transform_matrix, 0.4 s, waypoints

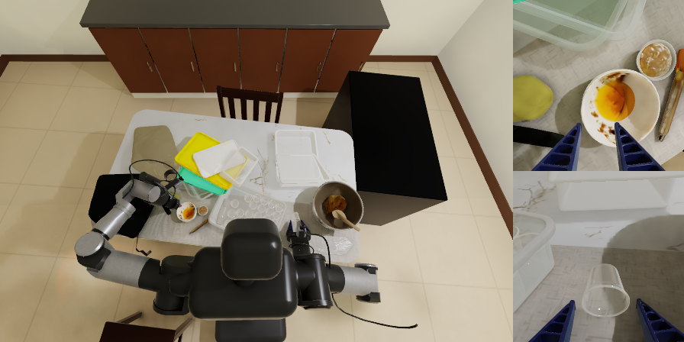R 266 -266 29, 94 0 -33, 0 -100 0, 56. L 349 344 111, 12 -26 -96, -62 -77 14, 32. Camera 5 -23 1271, 41 -3 -91, -2 -100 2
right matrix: 0.335 0.002 0.942 0.266 -0.003 -1.000 0.003 -0.266 0.942 -0.004 -0.335 0.029; gripper: 0.056
left matrix: 0.776 -0.619 0.118 0.349 -0.577 -0.773 -0.262 0.344 0.254 0.135 -0.958 0.111; gripper: 0.032

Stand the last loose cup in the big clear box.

right matrix: 0.325 0.010 0.946 0.285 0.004 -1.000 0.010 -0.267 0.946 0.001 -0.325 0.021; gripper: 0.038
left matrix: 0.776 -0.620 0.118 0.349 -0.577 -0.773 -0.262 0.344 0.253 0.135 -0.958 0.111; gripper: 0.031
